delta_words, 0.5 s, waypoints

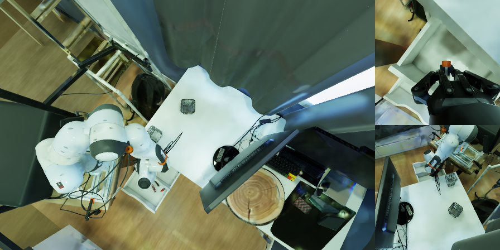R -238 1216 -96, -3 98 21, 99 1 13, 27. Camera 1143, 0 99 16, 100 0 0

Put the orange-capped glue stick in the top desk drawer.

R right 9 down 37 tipright 1 close 26
